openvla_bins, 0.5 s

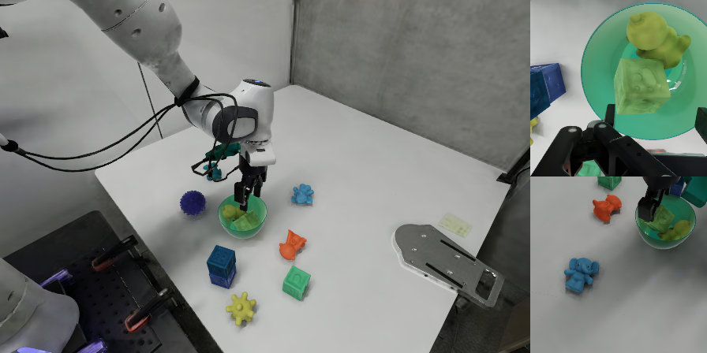R -44 76 775, -8 85 53, 46 -44 77, 76. Camera 706, 1 -73 -68

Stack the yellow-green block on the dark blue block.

124 154 142 123 127 130 219
